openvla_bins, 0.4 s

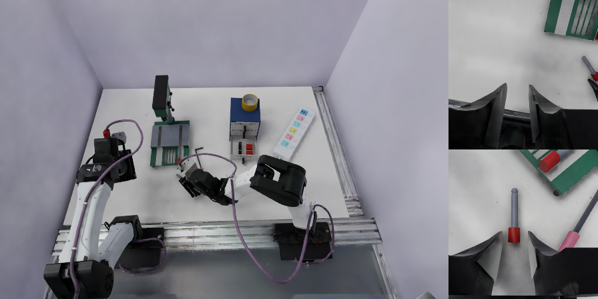R -144 136 1004, -68 -18 71, 60 -69 40, 36. L -346 86 877, -13 -5 99, 98 -18 12, 33. Camera 954, 1 -51 -86

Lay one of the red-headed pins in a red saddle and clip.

128 129 127 128 128 128 107 128 128 128 128 128 128 100
